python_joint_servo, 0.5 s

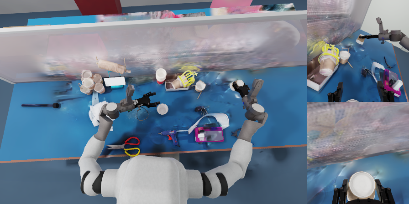R joints 8 45 17 -75 32 34 21, 555 -572 136, 88 -3 -48, -9 -99 -11, 56. L joints -11 29 21 -110 -45 38 -36, 420 -11 231, 31 -94 -15, -87 -34 37, 70. Camera 137 -17 1119, 28 2 -96, 1 -100 -2
right.servo_j([0.137, 0.780, 0.293, -1.304, 0.562, 0.598, 0.365])
right.gripper.move(0.056)
left.servo_j([-0.200, 0.512, 0.360, -1.925, -0.780, 0.665, -0.625])
left.gripper.move(0.070)

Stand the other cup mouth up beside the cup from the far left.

right.servo_j([-0.050, 0.839, 0.333, -1.700, 0.938, 0.777, 0.607])
right.gripper.move(0.016)
